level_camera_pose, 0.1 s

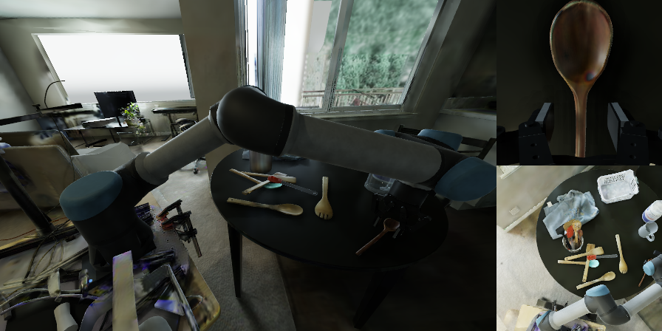R 429 416 356, -19 98 -12, 51 -1 -86, 42. Camera 444, -1 46 89, 100 3 0
R607604339481598488551499414042

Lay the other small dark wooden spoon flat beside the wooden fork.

R607602345486598487552496414042
